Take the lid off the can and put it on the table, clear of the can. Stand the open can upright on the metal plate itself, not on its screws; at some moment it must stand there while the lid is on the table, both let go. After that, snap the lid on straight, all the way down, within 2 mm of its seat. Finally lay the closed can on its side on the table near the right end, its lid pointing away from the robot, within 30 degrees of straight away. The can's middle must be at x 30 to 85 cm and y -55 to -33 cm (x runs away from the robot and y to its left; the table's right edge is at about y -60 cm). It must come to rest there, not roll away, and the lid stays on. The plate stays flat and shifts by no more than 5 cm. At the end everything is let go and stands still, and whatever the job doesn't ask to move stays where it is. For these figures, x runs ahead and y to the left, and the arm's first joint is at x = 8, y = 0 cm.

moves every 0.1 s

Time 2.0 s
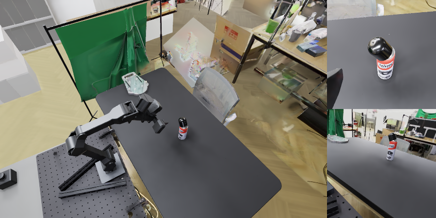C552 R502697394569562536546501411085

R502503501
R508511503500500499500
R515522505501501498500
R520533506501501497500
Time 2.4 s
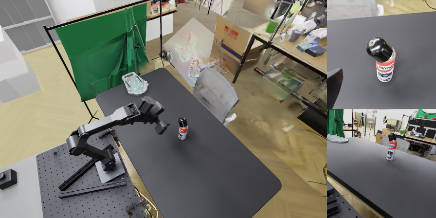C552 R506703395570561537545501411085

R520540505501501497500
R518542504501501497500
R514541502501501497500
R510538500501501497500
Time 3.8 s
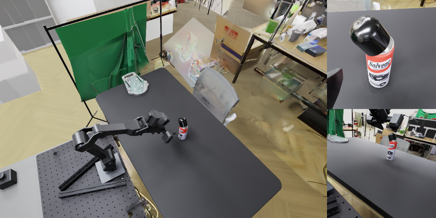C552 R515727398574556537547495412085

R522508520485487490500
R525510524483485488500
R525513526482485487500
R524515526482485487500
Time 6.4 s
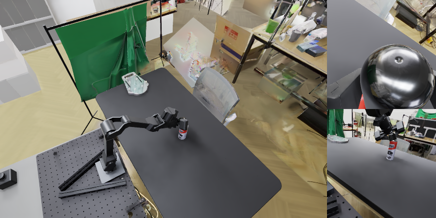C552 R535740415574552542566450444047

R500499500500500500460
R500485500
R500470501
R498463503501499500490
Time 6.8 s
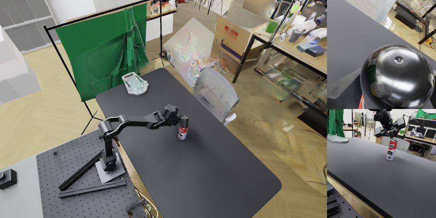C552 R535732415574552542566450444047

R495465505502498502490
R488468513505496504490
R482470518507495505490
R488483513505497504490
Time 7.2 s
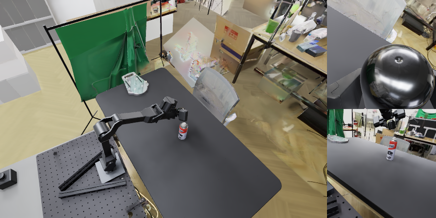C552 R531720421570552549571457444047

R496494504
hold
hold
hold
R499502503
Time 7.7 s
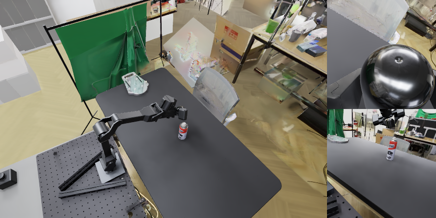C552 R530719421569552550572458444047

R496511512502499501490
R492521524504497502490
R485530536506496503490
R477538544508495504490
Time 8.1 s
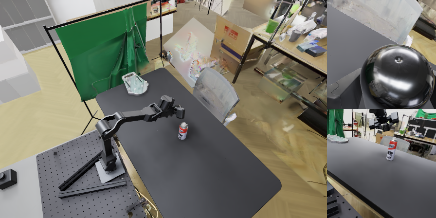C552 R526729432566551556575464445047

R469544549509494505490
R461548549510493506490
R453550547510493507490
R446549543510493508490
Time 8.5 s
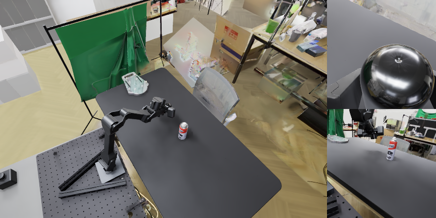C552 R509748451556548568582478448047

R441547536510493509490
R440543528509493509490
R442538520508493508490
R448531513507494507490
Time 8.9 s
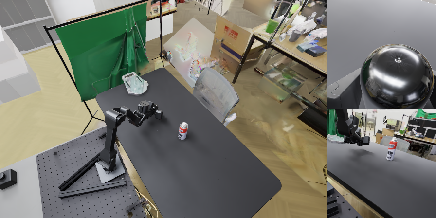C552 R485764462544544578589493454047

R457524508506495506490
R467517505504496505490
R481510501502497503490
R492505500
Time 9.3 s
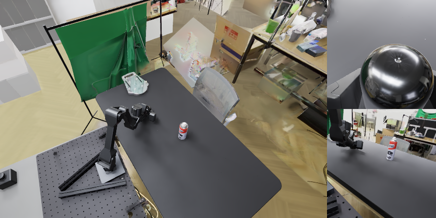C552 R474770464538542582591500458047

hold
hold
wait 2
R500504499
R500508500
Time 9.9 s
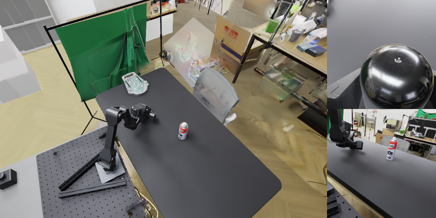C552 R474771463538542582591500458047

R500510499
R500510500
R500505501500500500529
R500501500500501500529
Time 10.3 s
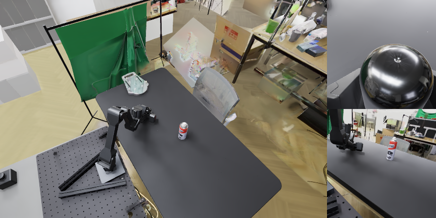C552 R474773463538542582591501458058

R500501500500501500528
R500500500500500500507
hold
hold
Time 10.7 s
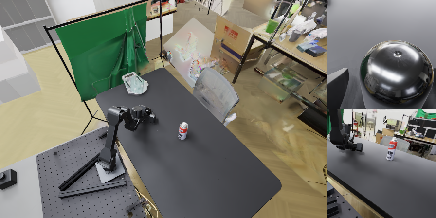C552 R474774463538543582591500458075

hold
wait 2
R496489488500500500506
R490478477500500500506
R487473472500500500509
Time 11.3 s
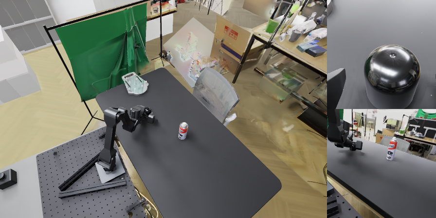C552 R472768458538542582591500458081

R487473472500500500505
R492483483
R497495494
hold
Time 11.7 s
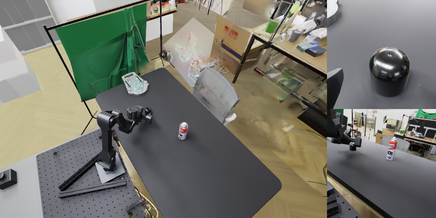C552 R469762452538542582591500458084

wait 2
R508498497500502500500
R528492488499508500500
R554483474499515501500
R573475458499521501500
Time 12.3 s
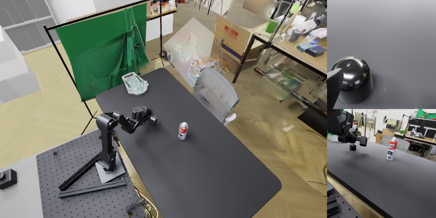C552 R483757445549543575584500445084

R582469442499525501500
R579467429499527501500
R568467423499527501500
R553470424499524501500
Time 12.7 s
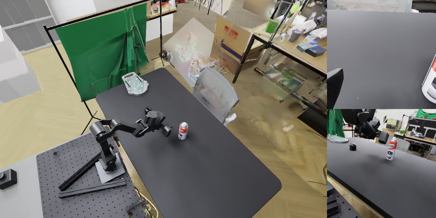C552 R513745417572545552558501419084

R536476437499519501500
R520486459500512501500
R507494484500504500500
R502499497
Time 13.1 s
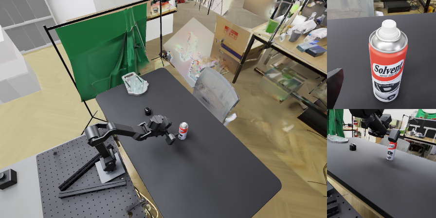C552 R520739403579546541546501411084

hold
hold
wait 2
R504503503
R514511507
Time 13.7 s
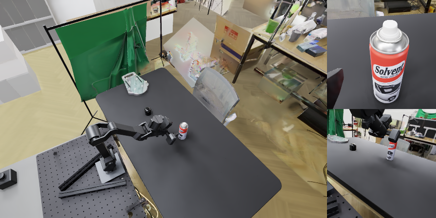C552 R522740403579546541546501411084

R525521513
R531529515
R528529515
R518522510
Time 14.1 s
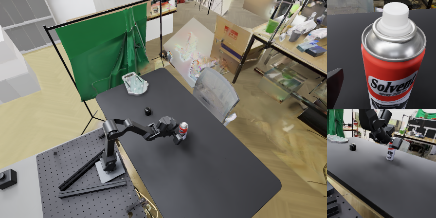C552 R532751409579546541546501411084

R508511504
R502502501
hold
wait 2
R505503503
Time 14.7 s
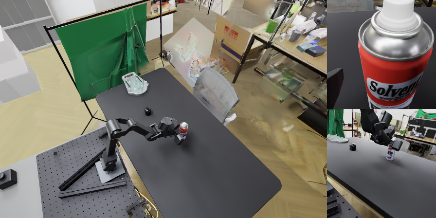C552 R533753409579546541546501411084

R509505506
R511506506
R510505506500501500500
R506503504
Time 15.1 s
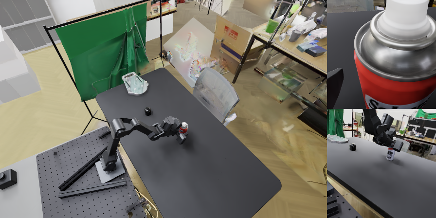C552 R537755412579546541546500411084

R503502501500501500460
R501500500500500500460
R500500500500500500460
R500500500500500500460
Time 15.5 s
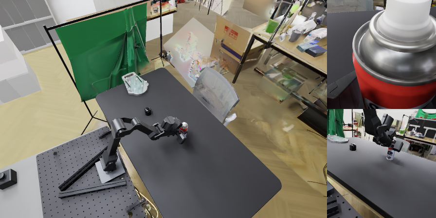C552 R537755412579546541546500411048

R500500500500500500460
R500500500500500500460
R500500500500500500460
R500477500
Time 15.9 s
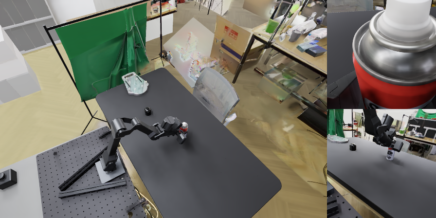C552 R537755412579547540546500411048

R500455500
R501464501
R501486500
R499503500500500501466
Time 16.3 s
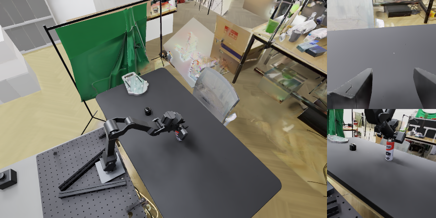C552 R538742412580544541546500411033

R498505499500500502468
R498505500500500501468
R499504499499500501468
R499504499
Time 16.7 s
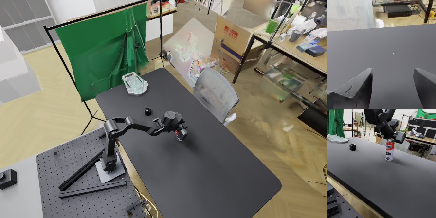C552 R538742412580544541545501411033

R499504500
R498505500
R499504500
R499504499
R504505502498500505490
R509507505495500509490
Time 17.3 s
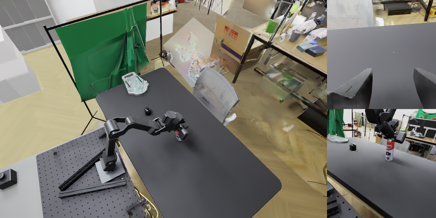C552 R540743413578548540545501411033

R509505504496500508490
R508507504495500509490
R509508505494500510490
R508506504495500508490
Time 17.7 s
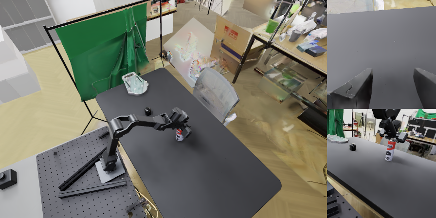C552 R543745415571560536545500411032

R503504501498500504540
R501502500500500501540
R500502500500500500537
R500501500500500500516
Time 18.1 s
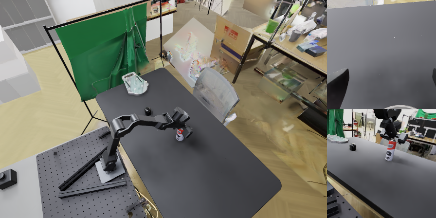C552 R543747415570562536545500411074

hold
hold
hold
hold
hold
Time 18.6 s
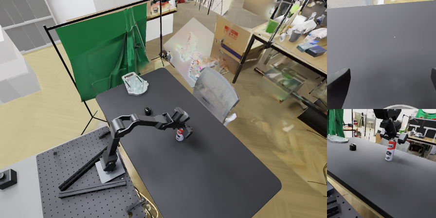C552 R543747415570562536545500411072

R495499497500500500513
R490500494500500500513
R486501492500500500507
R489500495
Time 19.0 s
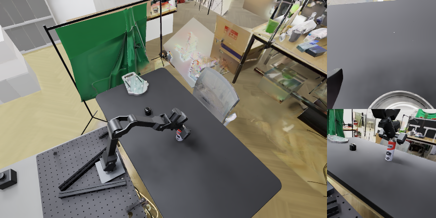C552 R540747413570562536545500411085

R491502495501500498500
R492505495502500497500
R491506495502500496500
R493505495502500496500
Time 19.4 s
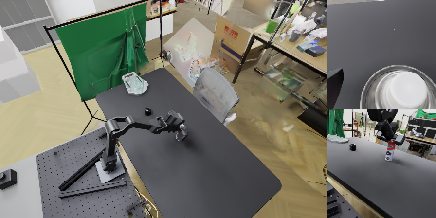C552 R536749411572558537545500411084

R493505496502500497500
R494504497502500497500
R496503498
R496503498501500498500
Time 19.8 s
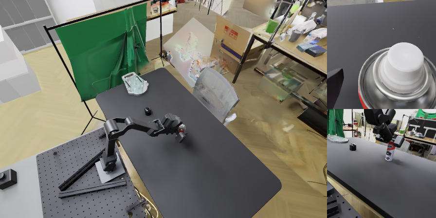C552 R534750410574555538545500411084

R496503497
R496503497501500498500
R496502498501500498500
R496504498501500498500
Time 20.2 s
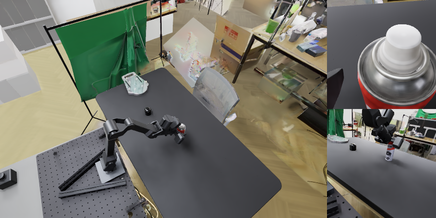C552 R533751409576552539545500411084

R497502498
R497503498501500498500
R497503498
R496502498501500498500
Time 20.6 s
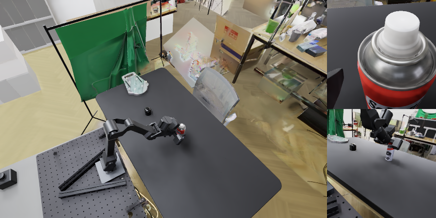C552 R532752408577550539545501411084

R496504498
R497503498501500498500
R497502498
R497503497501500498500
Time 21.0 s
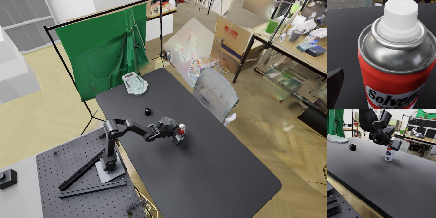C552 R530753407578548540545501411084

R497504498
R499501499
hold
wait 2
R504503503
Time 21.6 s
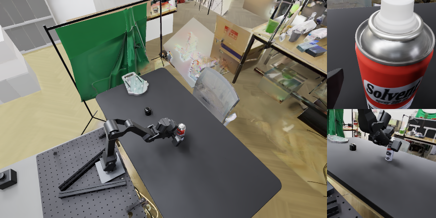C552 R530754407579547540545501411084

R508505506501499499500
R510505507
R507504506
R503501503500500500460
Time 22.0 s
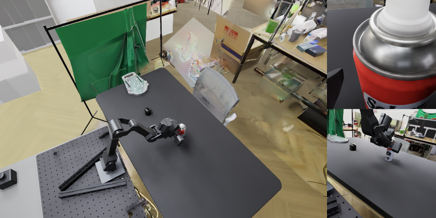C552 R533756409579546541546501411077

R501500501500500500460
R500500500500500500460
R500500500500500500460
R500500500500500500460
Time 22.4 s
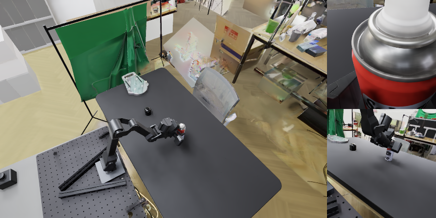C552 R533756409579546541546501411049

R500500500500500500460
R500500500500500500460
R500477500
R500455500
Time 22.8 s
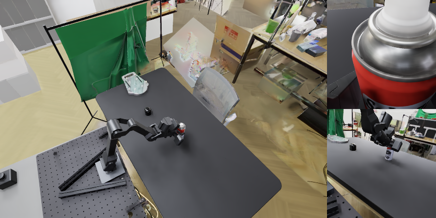C552 R533751409578547541546501411049

R501464500
R501485500
hold
hold
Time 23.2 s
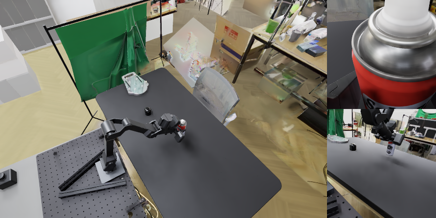C552 R533745409578547541546501411049

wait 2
R500498506500499499490
R499498522500496500490
R497496544500491500490
R492495567500486500490
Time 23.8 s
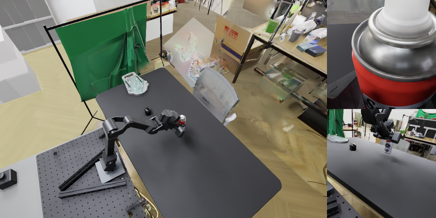C552 R533744421575546547553501415049

R484496585500483500490
R473495599500481499490
R459497608500479500490
R444498612500477500490
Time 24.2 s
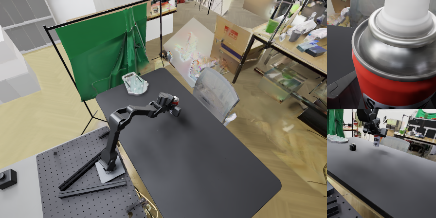C552 R520744462559546566574501433049

R430501610500477500490
R418501603501477500490
R410502593501478500490
R408503579500479499490
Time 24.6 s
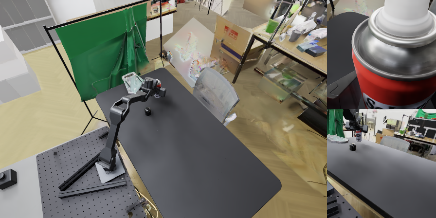C552 R487745502535546581592501460049

R411505564500482499490
R422505547500485500490
R440504532500489500490
R465502518500494500490
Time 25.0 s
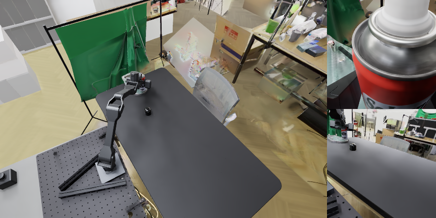C552 R459748520519547587598500479049

R488501507
hold
hold
hold
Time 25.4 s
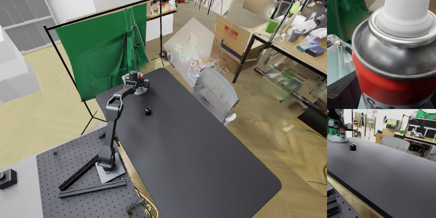C552 R457748521518547587598500479048

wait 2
R499500500
R499504500
R500506499
R500504500
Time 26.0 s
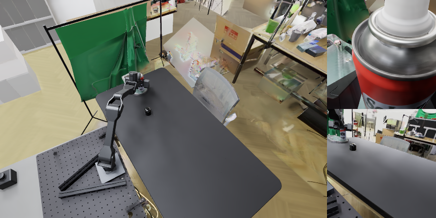C552 R457749521518546587598500479048

R500504500
R500504500
R500506499
R500504499
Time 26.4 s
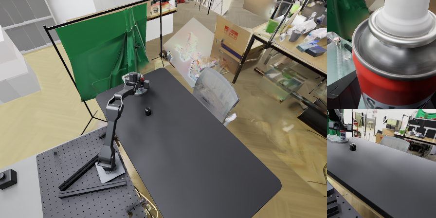C552 R457751521518546587598500479048

R500505500
R500505500
R500507500
R500507499
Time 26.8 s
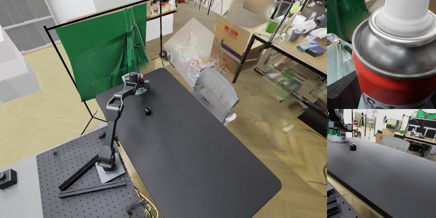C552 R457751521518545588598500479048

R500509499
R500500500500500500490
R500500500
R500504499
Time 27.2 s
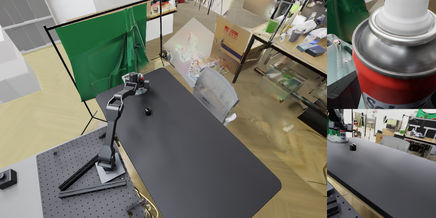C552 R457751521518544588598500479048

R500502499
R500504499499500500532
R500503500499500500532
R500502500499500500530
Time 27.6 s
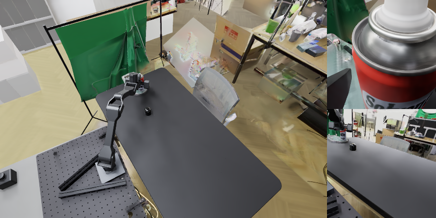C552 R457751521518545587598500479076

R500503499500500500510
hold
hold
hold
